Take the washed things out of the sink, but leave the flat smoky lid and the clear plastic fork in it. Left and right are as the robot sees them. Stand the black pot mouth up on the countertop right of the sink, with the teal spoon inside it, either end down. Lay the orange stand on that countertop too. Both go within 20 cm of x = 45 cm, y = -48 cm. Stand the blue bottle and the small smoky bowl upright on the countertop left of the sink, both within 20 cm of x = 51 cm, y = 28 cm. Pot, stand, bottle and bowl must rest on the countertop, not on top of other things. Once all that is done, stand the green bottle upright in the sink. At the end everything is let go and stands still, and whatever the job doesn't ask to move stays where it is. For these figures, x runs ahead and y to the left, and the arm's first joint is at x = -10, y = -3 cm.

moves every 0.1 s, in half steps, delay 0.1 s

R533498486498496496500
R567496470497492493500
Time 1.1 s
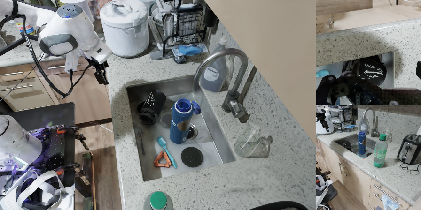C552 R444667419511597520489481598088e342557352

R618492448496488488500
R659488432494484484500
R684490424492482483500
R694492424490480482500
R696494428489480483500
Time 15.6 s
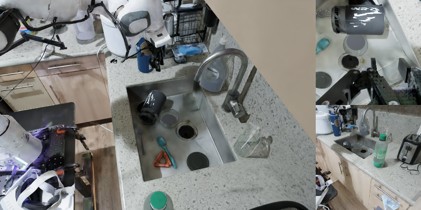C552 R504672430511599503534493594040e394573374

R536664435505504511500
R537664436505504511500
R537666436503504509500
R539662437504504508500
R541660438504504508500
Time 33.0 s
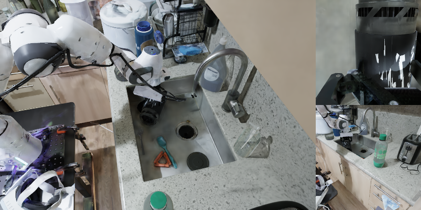C552 R493727427499600500406499534084e413590375

R495508497
R498494499
R498494499
R498494499
R498494499
R498494499
R497494501
R498494499
R498494499
R498494499
R497494501
R498494499
R498494499
R498494499
R498494499
R498494499
R498494499
R498494499
R498494499
R498494499
R498494499
R499506497500502500500
R502516497
R514516490500508500500
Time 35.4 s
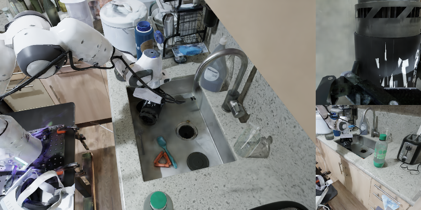C552 R493728426499600500406499535088e414592375

R524516482500512500500
R534516477500524500500
R543516475500534500500
R544516481502546501500
R541516489502552501500
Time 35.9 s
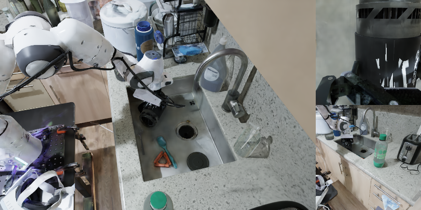C552 R496728422500600499411501546088e414592375

R538516496502554501500
R535516501502556501500
R533516505502556501500
R531516504503558502500
R529516503503554502500
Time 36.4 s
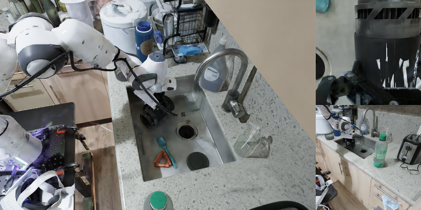C552 R500728419500600499435501576088e414593376

R531516501503552502500
R526516505502536501500
R520516506502522501500
R515516510502510501500
R515516510503506502500
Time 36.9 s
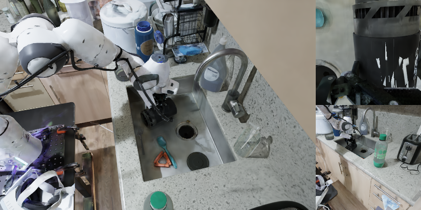C552 R502728418501600499452501588088e414594377

R513516509
R513516509
R512516508
R507516507
R504516505
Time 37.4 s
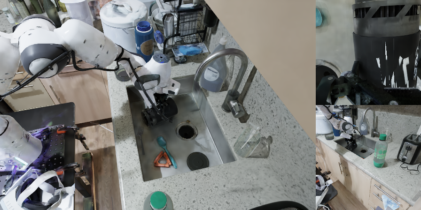C552 R504728419500600500455500589088e415595378

R499516502
R496516499
R494516498
R494516498
R494516498
R494516498
R494516498
R494516498
R492516497
R492516497499520502500
R492516497499546502500
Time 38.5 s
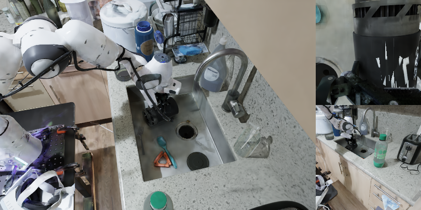C552 R505728420500600500456500590088e415596379

R489516498499568502500
R487516498499582502500
R485516497499588502500
R484516495499592502500
R484516495499592502500
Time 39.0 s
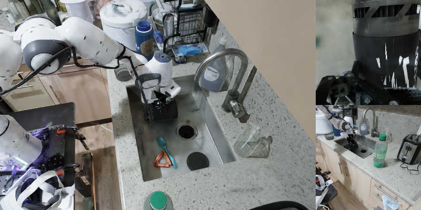C552 R505728420500600500504500600088e414596383

R484516492499592502500
R482516491499592502500
R478514490499594502500
R474514488499594502500
R468514486499594502500
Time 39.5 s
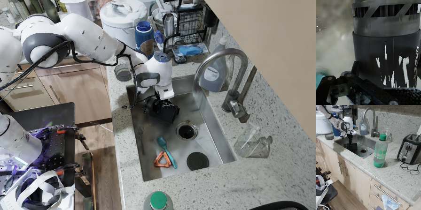C552 R505728420501600500558499581089e411596387

R463514483501594503500
R462514482501594503500
R458514480501592503500
R457516479499590502500
R457516479499576502500
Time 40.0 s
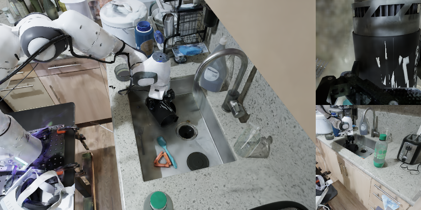C552 R503728420501600500593499536089e409596392

R458516480499562502500
R463516480501540503500
R465516480501524503500
R468516479501514503500
R470516480501508503500
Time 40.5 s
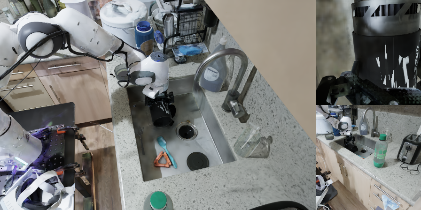C552 R502728420501600500599499513089e407595394

R470516480501506503500
R470516480501506503500
R470516480501506503500
R470516480501506503500
R470516480
R470516480
R470516480
R470516480
R470516480
R470482480
R470450480
R483412479517502507500
R496376481537500510500
R517358478558496514460
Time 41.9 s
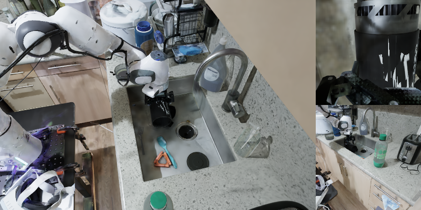C552 R502724420500600502599499510088e406594392

R535352473573492517460
R547392454574490515460
R556434441569490512468
R555504424557492508478
R554560414548494507488
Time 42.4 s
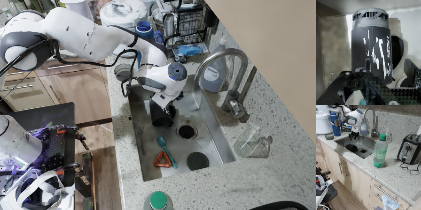C552 R510705413491591541599504513052e411589374

R544580429533494505500
R536580445524496504500
R525548476514496500500
R518514498510498499500
R512490508507498497500
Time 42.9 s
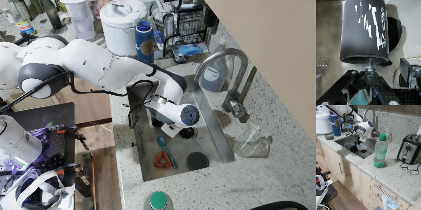C552 R517719399486582555599505516044e422601363

R507480507
R503482499
R499486494
R496488492
R496490492
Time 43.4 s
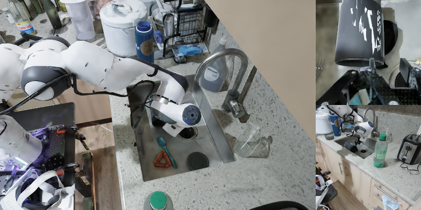C552 R518718401487581557599504517044e423602363

R494490494
R494492498
R493496500
R492498502
R491502499
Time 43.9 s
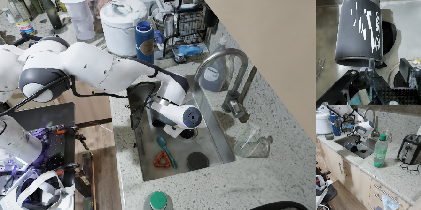C552 R518716401487580558599503517044e423602361

R492504497
R495504497
R498504496
R499502497
hold
